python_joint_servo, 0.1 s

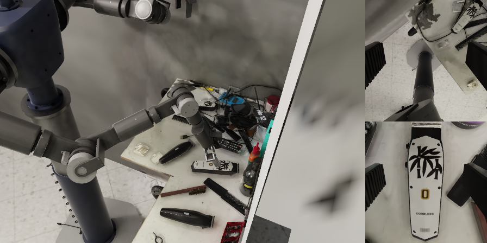R joints -31 99 54 -52 17 83 25, 692 -50 89, 41 7 -91, 16 -99 -1, 73. L joints -5 104 55 80 84 -147 -157, 459 387 404, -1 -1 -100, 67 -74 0, 75. Camera 732 -804 1057, -16 67 -72, 97 23 0
right.servo_j([-0.534, 1.720, 0.939, -0.910, 0.305, 1.452, 0.441])
right.gripper.move(0.073)
left.servo_j([-0.087, 1.821, 0.955, 1.391, 1.471, -2.563, -2.746])
left.gripper.move(0.075)

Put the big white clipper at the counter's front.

right.servo_j([-0.584, 1.717, 0.858, -0.842, 0.316, 1.346, 0.486])
right.gripper.move(0.075)
